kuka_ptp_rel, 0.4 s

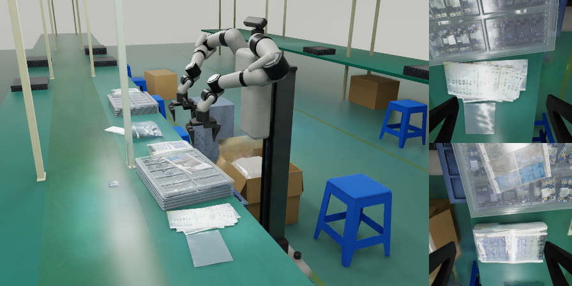R joints -55 74 -76 -141 -6 57 -58, 340 -187 280, -2 -1 -100, 100 -1 -2, 89. L joints -54 72 -74 -141 -6 58 -58, 348 177 285, -1 0 -100, -100 0 1, 89. Torso joints 680. Base. Camera 819 1695 853, -31 -89 -34, -95 32 0

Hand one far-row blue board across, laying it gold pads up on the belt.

SET_base({forward 18.8, left 1.9, turn_left 0.00})
